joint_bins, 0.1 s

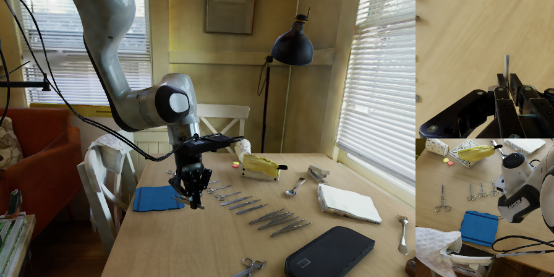R joints 2 18 1 -136 -36 153 -68, 511 -2 70, 7 -25 -97, -97 -24 -1, 8. Camera 252 -579 432, 43 86 -27, 90 -44 3

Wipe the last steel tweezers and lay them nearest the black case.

135 129 129 129 127 122 140 0
